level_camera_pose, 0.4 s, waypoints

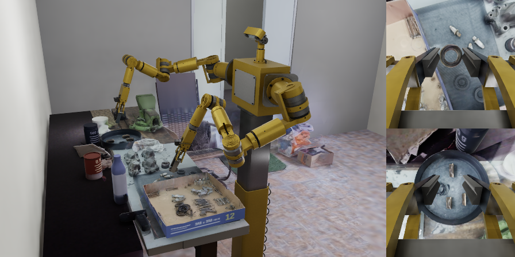R -478 713 2112, -29 95 -11, -35 0 94, 43. L -98 777 1574, -42 91 -2, -6 0 100, 42. Camera 869, 0 34 94, 100 0 0
R380678778471595489465500594043 L475694643458591498494500600042

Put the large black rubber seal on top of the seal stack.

R380678778471595489465500594044 L471697679458590504508500600037
